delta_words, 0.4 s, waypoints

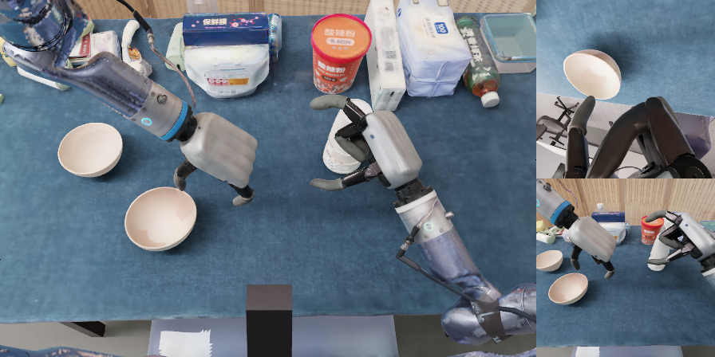R 70 512 344, -100 1 0, 0 -57 82, 98, tips -34 63 141, -32 155 135, -35 79 81, -47 80 67, -56 85 47. L -94 590 307, -33 86 -39, 94 29 -16, 77, tips 28 76 133, 40 146 136, 33 87 75, 49 84 63, 61 85 46. Camera 701, -1 87 49, 100 1 0

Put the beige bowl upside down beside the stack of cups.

R right 0 open 5t500500500i500500500 L left 28 down 33 near 31 tipnear 6 ccw 2 tipleft 3 open 7t500501500i500499500
